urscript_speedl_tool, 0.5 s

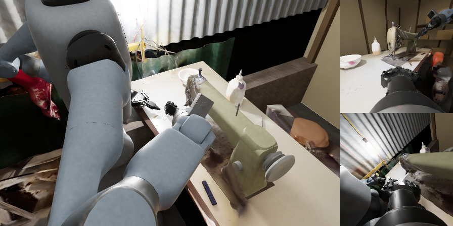R 20 575 661, -12 47 87, 84 52 -16, 45. L -48 726 824, 88 26 -39, -40 0 -92, 0. Camera 754, 0 67 74, 100 0 0

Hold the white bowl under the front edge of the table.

speedl(in_tool([0.025, -0.060, 0.182, -0.13, -0.15, 0.40]), a=5) # right
rq_move(143) # right
speedl(in_tool([0.000, 0.000, 0.000, 0.00, 0.00, 0.00]), a=5) # left
rq_move(255) # left
